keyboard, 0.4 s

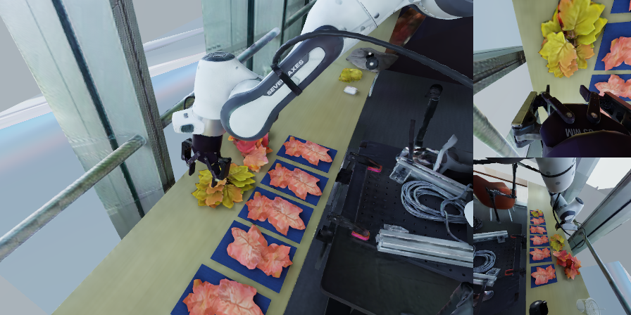R -95 574 533, -16 98 -11, 85 8 -52, 75. Camera 682, 0 68 73, 100 0 0

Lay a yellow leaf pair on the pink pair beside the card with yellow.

> a4 f5 w27 k3 e16 l3 z2
